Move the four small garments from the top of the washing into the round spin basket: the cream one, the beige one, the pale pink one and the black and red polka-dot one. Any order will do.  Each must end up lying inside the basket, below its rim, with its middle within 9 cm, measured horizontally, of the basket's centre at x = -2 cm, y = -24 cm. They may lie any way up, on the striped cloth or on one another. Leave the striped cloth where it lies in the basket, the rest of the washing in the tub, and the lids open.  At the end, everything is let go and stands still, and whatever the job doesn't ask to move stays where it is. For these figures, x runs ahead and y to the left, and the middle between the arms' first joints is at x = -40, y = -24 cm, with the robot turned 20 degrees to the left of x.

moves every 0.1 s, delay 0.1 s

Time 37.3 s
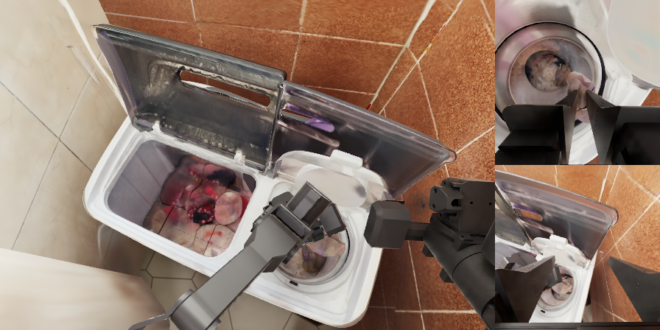C565 R558604289505563577600500494086 L532672289544587521584452526009

L504515501500501501491
L503512501
L506509501502503500491
L510508501503504500491
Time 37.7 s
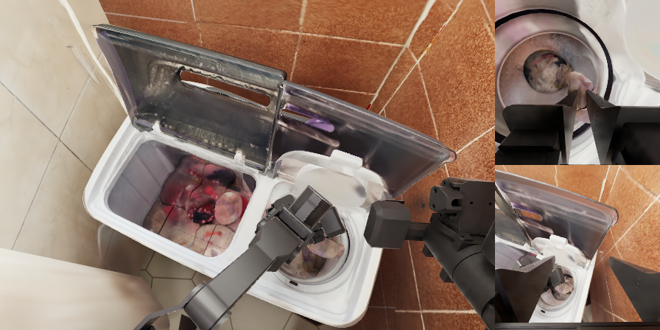C565 R558604289505563577600500494086 L534677289544587521584452524009

L512509501502504501491
L512509501502504501491
L510506501502504500491
L512505500505505497491
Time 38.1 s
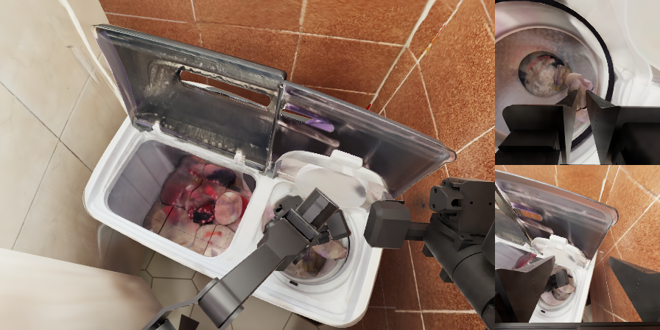C565 R558604289505563577600500494086 L538681290544587522586452518009

L514504500508506494491
L515505498508507493491
L516504499508505491491
L517503500508503489491
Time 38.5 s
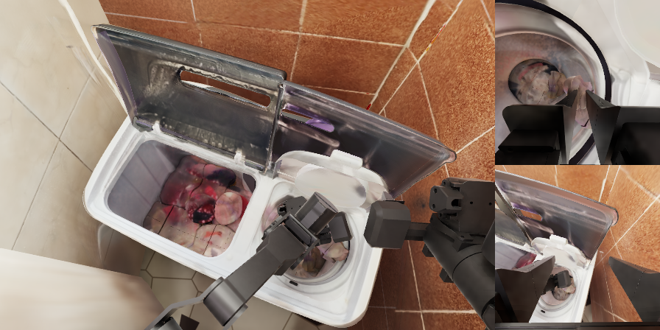C565 R558604289505563577600500494086 L541683293551581530583445507009

L518504500507503489491
L513507497503502491491
L507510495499501492491
L505512495497500491491
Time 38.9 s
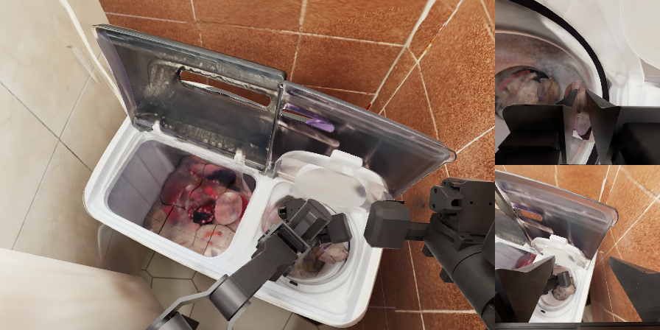C565 R558604289505563577600500494086 L544686295560572535576435503009

L504514496496500491491
L502514495496500493491
L503514496496498497491
L504514497496497500491
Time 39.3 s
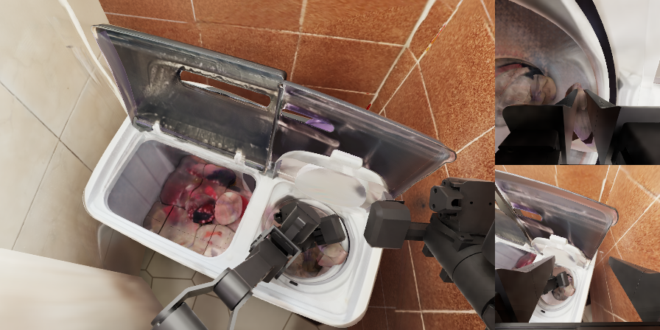C565 R558604289505563577600500494086 L544691294566567533569428508009

L504513497496497501491
L503511499496497501491
L503510499497497501491
L503509499497498502491
